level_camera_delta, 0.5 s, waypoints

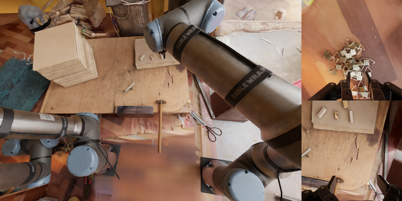R 77 515 454, 0 100 0, 98 0 19, 87. L -645 845 18, 0 100 1, 76 -1 65, 34. Camera 767, -6 93 37, 100 7 0

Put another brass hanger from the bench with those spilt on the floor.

R500500500500500500501 L553363544499494500499
